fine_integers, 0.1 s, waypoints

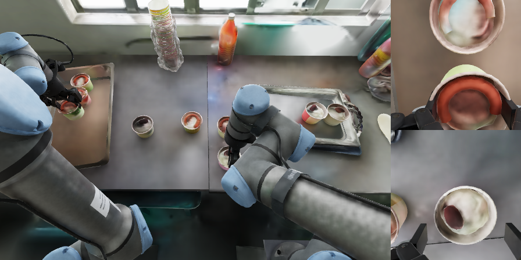R 354 -121 92, 0 0 -100, -100 10 0, 87. L 552 529 87, 0 0 -100, 17 -99 0, 69. Camera 76 -3 748, 49 1 -87, 1 -100 -1
35394,-12088,9248,21110,-23262,0,8705,55222,52871,8698,31273,2699,35,6930

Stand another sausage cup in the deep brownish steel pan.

35209,-12254,7755,21202,-23193,62,8760,55212,52856,7312,31274,2608,-123,6960
